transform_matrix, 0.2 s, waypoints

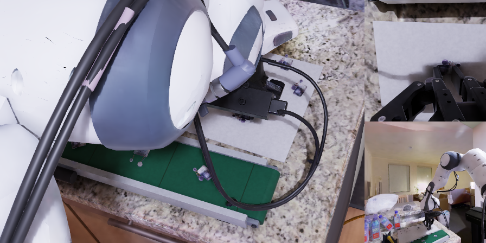R 546 -120 16, 0 0 -100, 28 96 0, 21. Camera 9 -204 863, 51 19 -84, 10 -98 -16
matrix: -0.959 0.283 -0.002 0.546 0.283 0.959 -0.002 -0.120 0.001 -0.002 -1.000 0.016; gripper: 0.021

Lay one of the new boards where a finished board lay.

matrix: -0.958 0.286 0.000 0.547 0.286 0.958 -0.001 -0.120 0.000 -0.001 -1.000 0.018; gripper: 0.000
